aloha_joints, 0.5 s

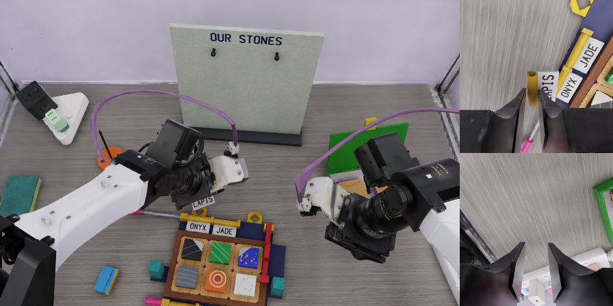R joints 17 81 74 -72 -12 -53, 241 -222 174, 10 26 -96, 95 -32 1, 26. L joints -30 110 80 -27 15 45, 390 58 86, 31 -48 -82, -95 -24 -22, 12. Camera -11 2 861, 54 -1 -84, -1 -100 1
[-0.524, 1.927, 1.388, -0.473, 0.261, 0.788, 0.13, 0.288, 1.420, 1.294, -1.264, -0.213, -0.922, 0.30]

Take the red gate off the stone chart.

[-0.284, 1.704, 1.027, 0.093, 0.438, 0.623, 0.00, 0.444, 1.533, 1.253, -1.060, -0.079, -0.269, 0.31]
